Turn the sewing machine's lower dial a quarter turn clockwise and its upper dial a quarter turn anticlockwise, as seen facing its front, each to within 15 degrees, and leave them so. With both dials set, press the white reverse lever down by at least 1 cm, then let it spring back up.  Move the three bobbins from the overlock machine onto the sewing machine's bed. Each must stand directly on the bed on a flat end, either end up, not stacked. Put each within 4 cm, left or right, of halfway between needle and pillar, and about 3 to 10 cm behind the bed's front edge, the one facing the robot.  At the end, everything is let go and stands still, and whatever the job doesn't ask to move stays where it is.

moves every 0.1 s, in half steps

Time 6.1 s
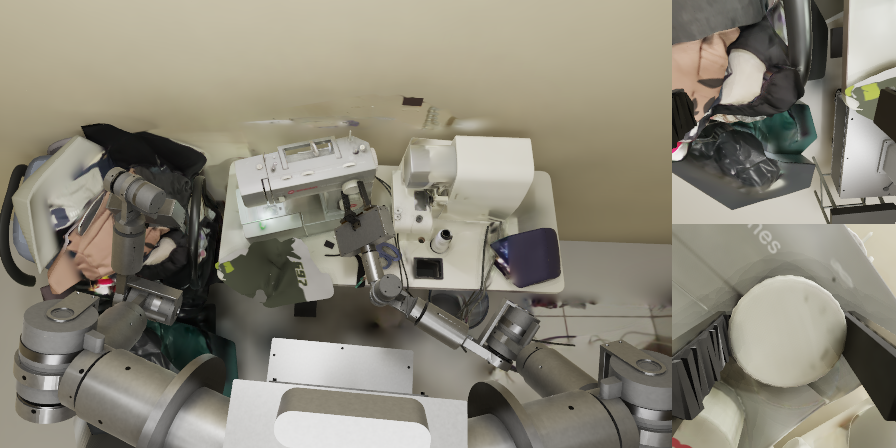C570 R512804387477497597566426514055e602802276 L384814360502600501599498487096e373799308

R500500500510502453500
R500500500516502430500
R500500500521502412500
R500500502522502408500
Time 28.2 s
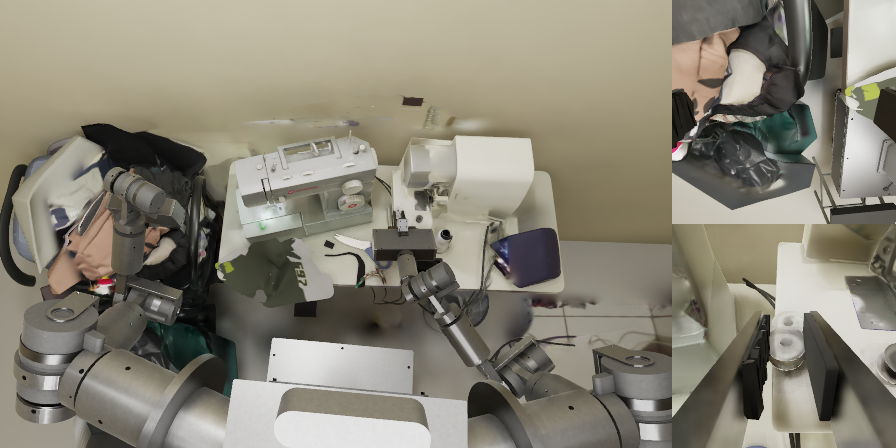C570 R547827376499550587600500501017e605807257 L384814360502600501599498487096e373799308

R499478488
R501480488
R501482486
R499482484
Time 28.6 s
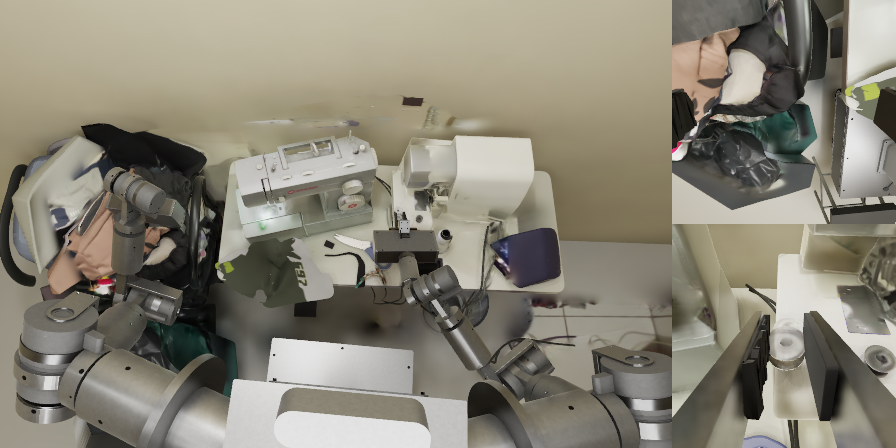C570 R547822373499550587600500501017e604807255 L384814360502600501599498487096e373799308

R499480484
R501480484
R501482486
R499482486
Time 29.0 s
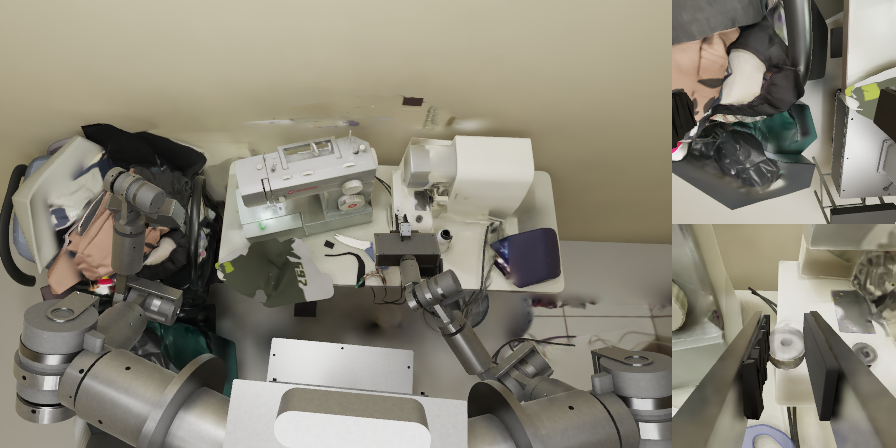C570 R547818370499550587600500501017e604807253 L384814360502600501599498487096e373799308

R499482484
R499490490
hold
hold
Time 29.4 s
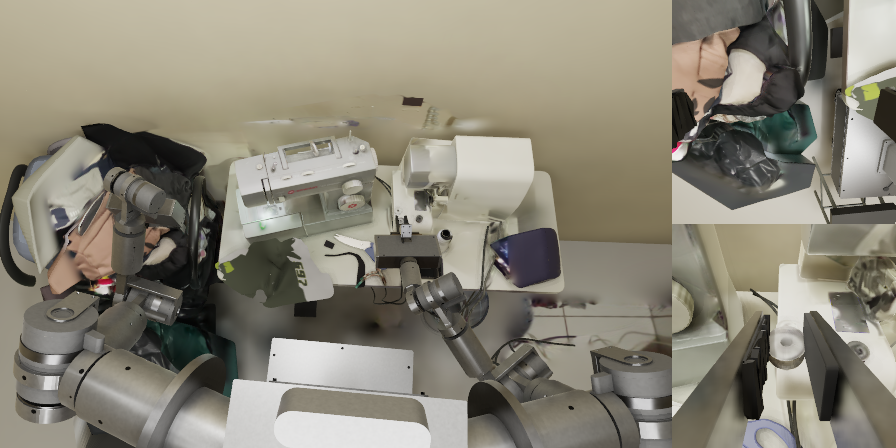C570 R547816369499550587600500501017e603807253 L384814360502600501599498487096e373799308

hold
R486502503500498500500e497498506
R449506508500492502500e486494519
R401512512499484506500e473488536
R365514513499480506500e460482552
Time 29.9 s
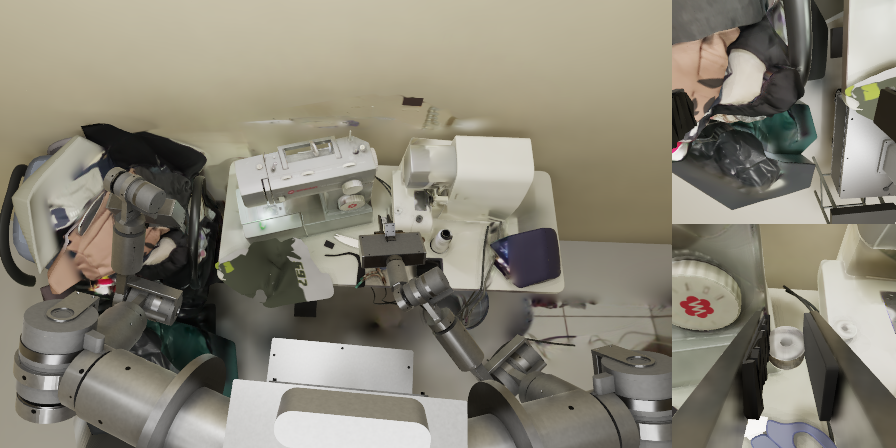C570 R531819370490551586599502510017e599805258 L384814360502600501599498487096e373799308

R347514513500476504500e451474562
R338516512500474504500e448466569
R346516511500476502500e444460571
R360514512502478498500e446454571
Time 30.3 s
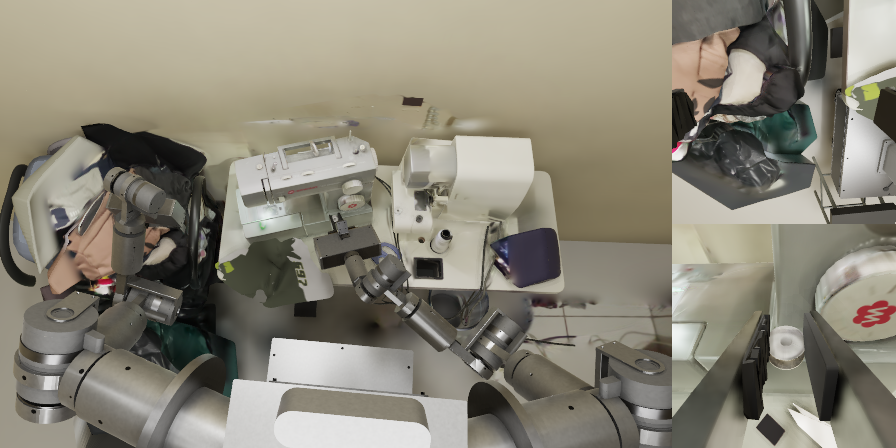C570 R497823372473550582596504528017e588798272 L384814360502600501599498487096e373799308

R383514516502482496500e449452566
R409512520502486496500e455452556
R436508521504490496500e466460545
R459504519504494498500e475468532
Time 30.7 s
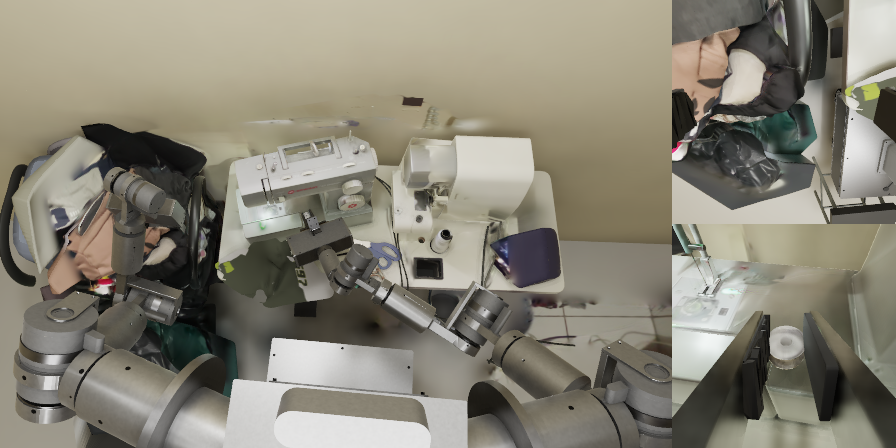C570 R479827376467550580593501538017e579789283 L384814360502600501599498487096e373799308

R479500514e487482517
R493500507e495492506
hold
hold
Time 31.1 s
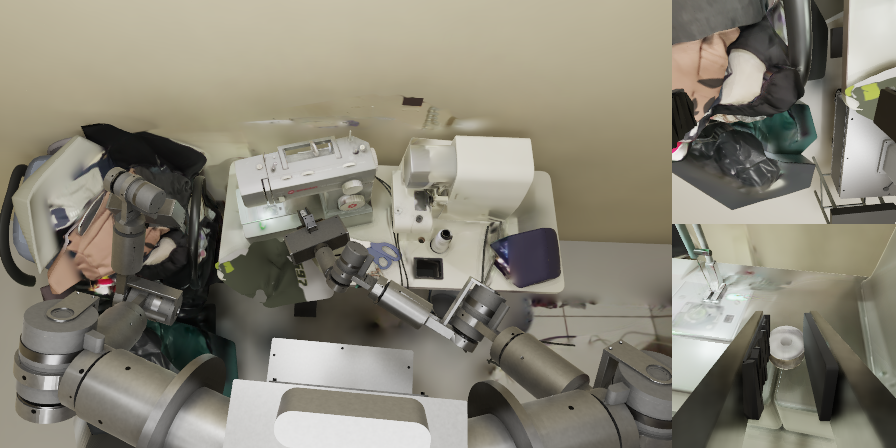C570 R477827378467550580592500538017e577786286 L384814360502600501599498487096e373799308

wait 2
R497504506
R493510515
R494512519
R494510519
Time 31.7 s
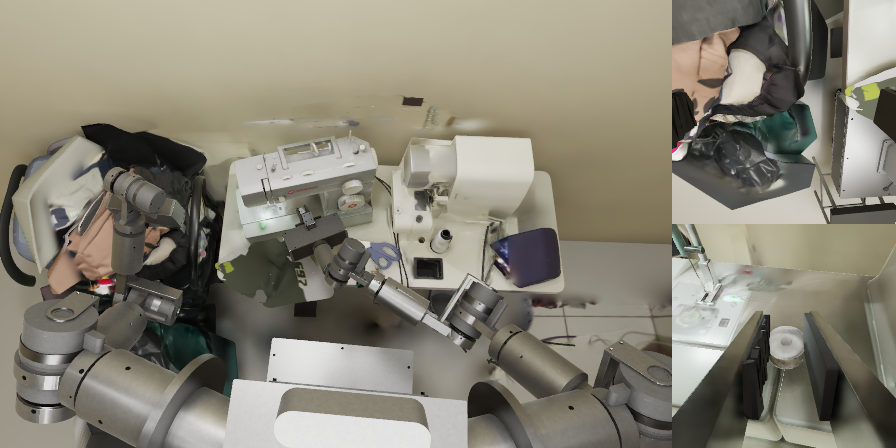C570 R476829381467550580592501538017e575784287 L384814360502600501599498487096e373799308

R491510517
R491510517
R494510519
R494510519
